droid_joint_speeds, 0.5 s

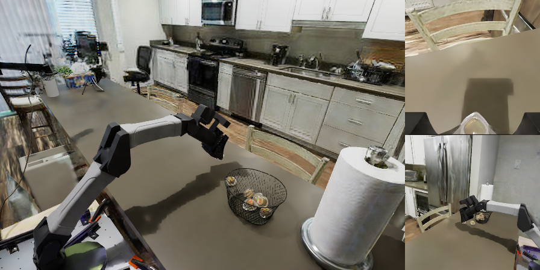R joints -1 140 135 -35 10 9, 629 -34 75, 75 -19 -63, -25 -97 -1, 36. Camera 74 -534 578, 59 65 -48, 75 -66 3

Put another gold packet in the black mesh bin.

[-0.25, -0.13, 0.06, -0.06, 0.00, 0.06, 0.53]
